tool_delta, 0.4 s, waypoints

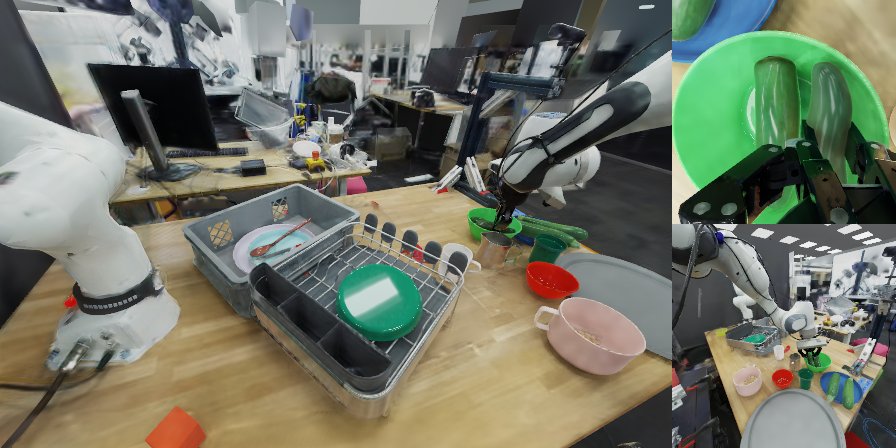R 502 457 684, 5 99 14, -43 15 -89, 25. Camera 520, 1 55 83, 100 -2 0

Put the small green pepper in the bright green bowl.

R500498500500499500501
